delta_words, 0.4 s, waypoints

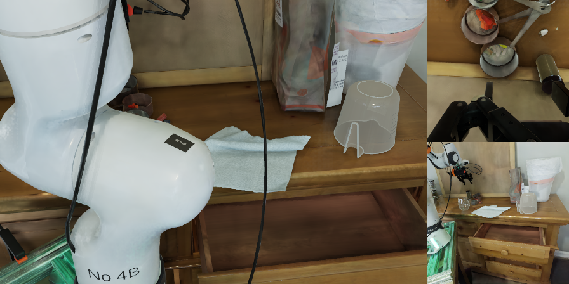R -246 424 948, -4 92 39, -98 4 -18, 70. Camera 604, 0 58 81, 100 0 0

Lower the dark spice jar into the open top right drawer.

R left 96 down 41 away 56 tipaway 3 cw 4 tipleft 3 open 1
